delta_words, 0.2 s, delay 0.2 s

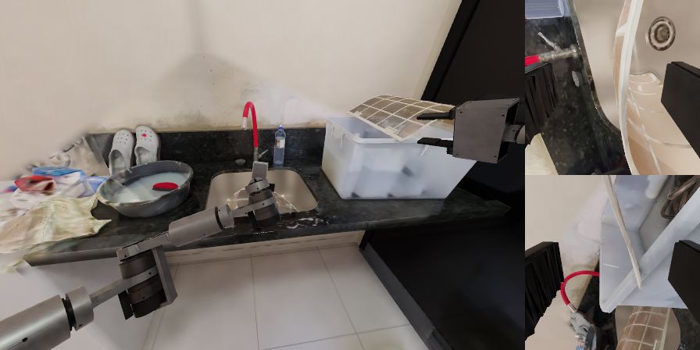R 505 147 549, -36 20 91, 40 92 -4, 71. L -13 372 564, -1 55 84, -12 83 -54, 70. Base. Camera 477, 0 50 87, 100 -1 0

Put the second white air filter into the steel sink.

R right 0 tipaway 0 open 1 L right 5 up 8 near 8 tipnear 1 cw 1 open 2 B500500500
